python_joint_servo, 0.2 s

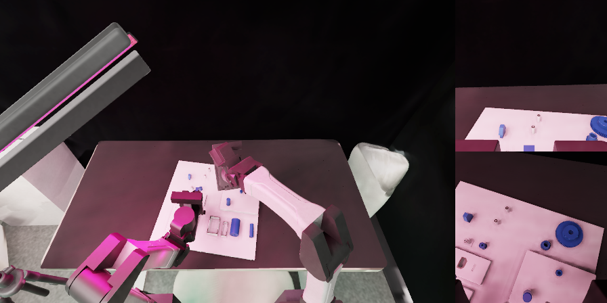R joints 37 104 92 -43 16 23, 371 -8 156, 61 11 -79, 16 -99 -2, 38. L joints -32 88 22 61 -27 -3, 367 109 113, 99 -8 -9, -8 -100 0, 9. Camera -89 2 882, 65 -1 -76, -3 -100 -1
right.servo_j([0.647, 1.809, 1.597, -0.742, 0.277, 0.399])
right.gripper.move(0.038)
left.servo_j([-0.554, 1.540, 0.381, 1.061, -0.471, -0.044])
left.gripper.move(0.009)

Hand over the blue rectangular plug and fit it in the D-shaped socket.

right.servo_j([0.614, 1.724, 1.419, -0.571, 0.175, 0.230])
right.gripper.move(0.039)
left.servo_j([-0.396, 1.622, 0.376, 1.170, -0.237, -0.026])
left.gripper.move(0.000)
